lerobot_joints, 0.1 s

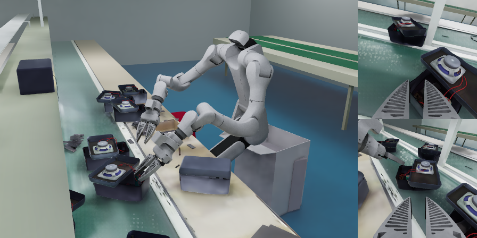R joints -35 -35 -46 -114 46 -55 1, 590 90 160, 52 62 -59, 80 -59 8, 35. L joints 58 16 -14 -107 -38 73 17, 673 368 118, 76 4 -65, 17 -97 14, 34. Camera 978 1680 869, -33 -88 -34, -94 35 0
{"right_j1.pos": -34.8, "right_j2.pos": -35.0, "right_j3.pos": -45.8, "right_j4.pos": -114.1, "right_j5.pos": 46.3, "right_j6.pos": -55.5, "right_j7.pos": 1.0, "right_grip.pos": 29, "left_j1.pos": 57.8, "left_j2.pos": 16.5, "left_j3.pos": -13.9, "left_j4.pos": -107.5, "left_j5.pos": -38.0, "left_j6.pos": 72.6, "left_j7.pos": 17.5, "left_grip.pos": 28}

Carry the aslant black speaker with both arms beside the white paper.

{"right_j1.pos": -33.6, "right_j2.pos": -30.3, "right_j3.pos": -48.1, "right_j4.pos": -111.2, "right_j5.pos": 45.3, "right_j6.pos": -56.0, "right_j7.pos": -1.3, "right_grip.pos": 30, "left_j1.pos": 58.1, "left_j2.pos": 29.5, "left_j3.pos": -10.2, "left_j4.pos": -102.2, "left_j5.pos": -43.8, "left_j6.pos": 68.4, "left_j7.pos": 8.6, "left_grip.pos": 30}
